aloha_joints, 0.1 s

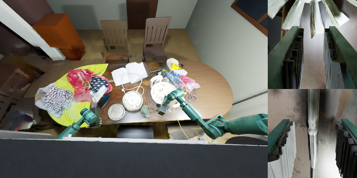R joints -88 85 75 -85 6 84 -38, 327 -241 48, 1 0 -100, 92 -39 0, 27. L joints 95 98 -71 -86 8 83 -139, 213 327 44, 0 1 -100, 97 25 0, 14. Torso joints 116. Base. Camera 62 -3 916, 49 2 -87, 2 -100 -1
[1.656, 1.705, -1.243, -1.495, 0.148, 1.451, -2.427, 0.18, -1.544, 1.483, 1.313, -1.484, 0.106, 1.473, -0.659, 0.33, 0.116, 0.000, 0.000, 0.000]

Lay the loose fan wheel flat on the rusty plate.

[1.655, 1.704, -1.243, -1.481, 0.148, 1.433, -2.428, 0.18, -1.541, 1.489, 1.313, -1.453, 0.099, 1.456, -0.661, 0.34, 0.116, 0.000, 0.000, 0.000]
